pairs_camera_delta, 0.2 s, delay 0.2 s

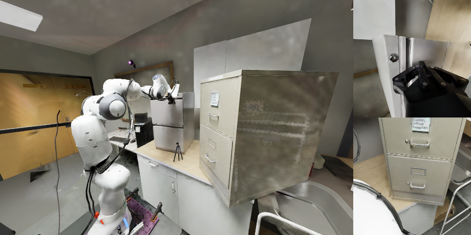R -25 -146 1052, 34 44 83, -20 90 -39, 0. Camera 686, -4 -97 -23

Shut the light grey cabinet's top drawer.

position x=+11 y=-6 z=+17 rotation rx=+1.6 ry=+0.3 rz=+0.6 grip=+1
